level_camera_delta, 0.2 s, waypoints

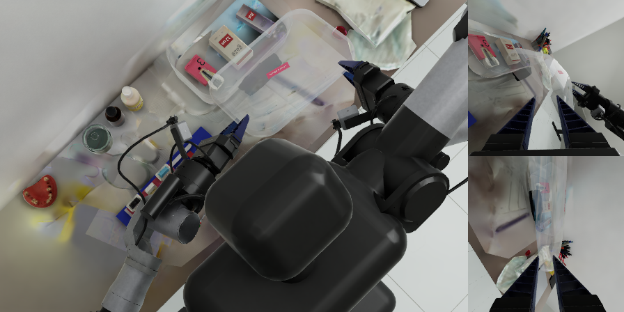R 241 1221 431, -53 61 59, -39 -79 47, 29. L 14 1247 323, 51 25 82, 49 -87 -4, 44. Camera 1439, 0 98 19, 100 0 0

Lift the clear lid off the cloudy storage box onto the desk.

R518502481500502501471 L518503481499501499456
